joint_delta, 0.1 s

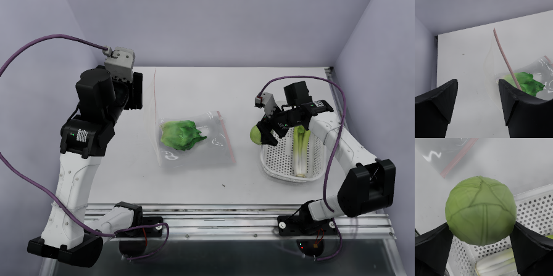R joints 14 81 67 -48 -26 -36, 293 -170 161, 29 53 -80, 85 -53 -5, 71. L joints -14 59 86 -45 -9 6, 296 264 412, 95 -8 -30, -12 -98 -14, 55. Camera -196 51 972, 50 -1 -86, -1 -100 0

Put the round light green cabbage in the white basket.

R446418460467518502460 L500500500500500500501
